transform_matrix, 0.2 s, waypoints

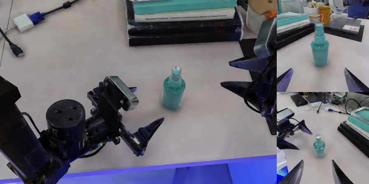R 291 -175 152, 43 79 -43, 87 -48 -3, 49. L 295 -17 61, 54 -82 -19, -83 -55 1, 88. Camera -39 19 617, 55 -4 -83, -7 -100 0
right matrix: 0.231 0.875 0.426 0.291 0.367 -0.483 0.795 -0.175 0.901 -0.027 -0.432 0.152; gripper: 0.049
left matrix: 0.114 -0.832 0.542 0.295 -0.151 -0.554 -0.819 -0.017 0.982 0.012 -0.189 0.061; gripper: 0.088

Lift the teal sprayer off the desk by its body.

right matrix: 0.228 0.875 0.427 0.294 0.366 -0.483 0.795 -0.167 0.902 -0.025 -0.431 0.153; gripper: 0.048
left matrix: 0.111 -0.834 0.540 0.310 -0.150 -0.551 -0.821 -0.041 0.983 0.010 -0.186 0.055
